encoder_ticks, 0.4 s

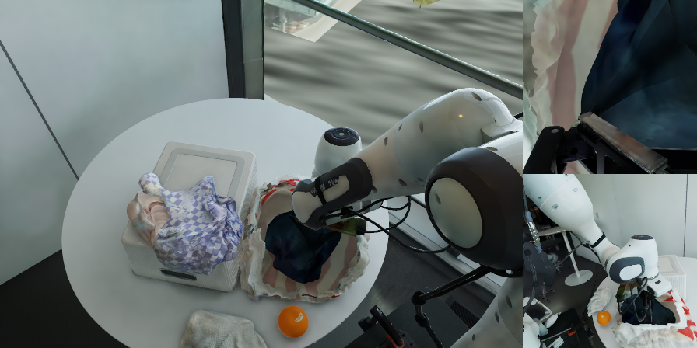R joints -9 8 -1 -145 1 154 36, 460 -82 102, 0 0 -100, 74 68 0, 88. Camera 60 336 969, 56 -33 -76, -51 -86 0
1942,2141,2037,404,2054,3797,2460,88

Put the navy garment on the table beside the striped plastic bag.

1942,2133,2037,395,2053,3803,2461,88
